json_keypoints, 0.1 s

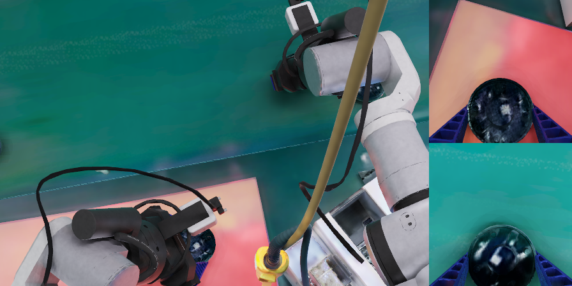R 621 -229 20, 50 8 -86, 15 -99 0, 68. L 351 7 22, 17 -52 -84, -95 -31 0, 68. Camera 149 12 1009, 35 -7 -94, -19 -98 0
{"right": {"points": [561.4, -238.5, 123.3, 614.3, -185.3, 19.7, 627.9, -272.7, 19.4]}, "left": {"points": [331.1, 69.6, 122.2, 309.5, -6.5, 21.8, 393.2, 20.7, 21.7]}}

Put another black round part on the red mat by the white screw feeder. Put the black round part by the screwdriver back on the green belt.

{"right": {"points": [561.6, -238.5, 123.4, 617.3, -205.2, 19.6, 624.8, -252.8, 19.5]}, "left": {"points": [331.2, 69.7, 122.3, 328.9, -0.1, 21.9, 373.9, 14.5, 21.9]}}
